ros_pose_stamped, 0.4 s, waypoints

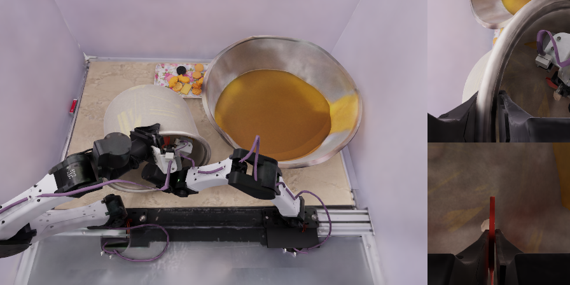R 245 143 86, 97 6 -24, -6 -88 -48, 6. L 186 133 323, 70 -62 -36, -53 -11 -84, 19. Camera -172 10 965, 45 -4 -89, -1 -100 4
right_pose: {position: {x: 0.2452, y: 0.1428, z: 0.0863}, orientation: {x: -0.768, y: 0.177, z: -0.590, w: 0.176}}
right_gripper: {position: 0.0059}
left_pose: {position: {x: 0.1860, y: 0.1330, z: 0.3228}, orientation: {x: -0.497, y: 0.657, z: -0.556, w: 0.109}}
left_gripper: {position: 0.0186}

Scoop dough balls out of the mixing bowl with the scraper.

right_pose: {position: {x: 0.2450, y: 0.1392, z: 0.0784}, orientation: {x: -0.765, y: 0.186, z: -0.589, w: 0.181}}
right_gripper: {position: 0.0210}
left_pose: {position: {x: 0.1870, y: 0.1353, z: 0.3229}, orientation: {x: -0.499, y: 0.652, z: -0.560, w: 0.114}}
left_gripper: {position: 0.0000}
